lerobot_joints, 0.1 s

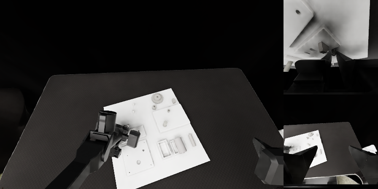R joints -1 70 74 -44 0 1, 351 -253 282, 76 0 -65, -2 -100 -2, 86. L joints -9 113 66 -8 5 -173, 467 158 25, 56 -18 -81, 31 95 0, 10. Camera 273 48 605, 55 5 -84, 3 -100 -3
{"right_j1.pos": -0.7, "right_j2.pos": 69.8, "right_j3.pos": 73.7, "right_j4.pos": -44.4, "right_j5.pos": -0.4, "right_j6.pos": 1.3, "right_grip.pos": 100, "left_j1.pos": -9.2, "left_j2.pos": 113.2, "left_j3.pos": 66.3, "left_j4.pos": -7.7, "left_j5.pos": 5.2, "left_j6.pos": -172.9, "left_grip.pos": 12}

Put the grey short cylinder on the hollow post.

{"right_j1.pos": -0.7, "right_j2.pos": 69.8, "right_j3.pos": 73.7, "right_j4.pos": -44.4, "right_j5.pos": -0.4, "right_j6.pos": 1.3, "right_grip.pos": 100, "left_j1.pos": -9.2, "left_j2.pos": 113.2, "left_j3.pos": 66.5, "left_j4.pos": -7.8, "left_j5.pos": 5.2, "left_j6.pos": -172.9, "left_grip.pos": 0}
